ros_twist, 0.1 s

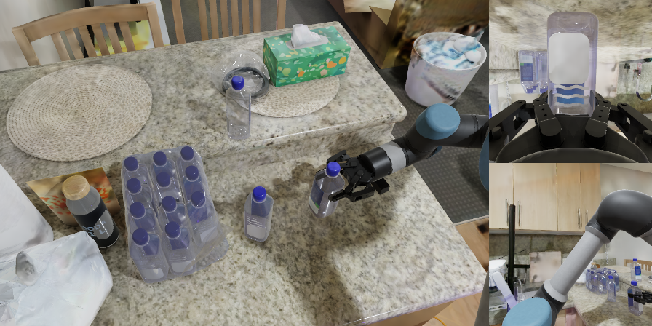R 580 -39 116, 20 97 -14, -98 20 0, 57. Camera 262 420 857, 52 -35 -78, -57 -82 0

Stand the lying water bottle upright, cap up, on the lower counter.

twist: {linear: {x: 0.003, y: -0.002, z: -0.026}, angular: {x: 0.00, y: 0.00, z: 0.00}}
gripper: {position: 0.017}
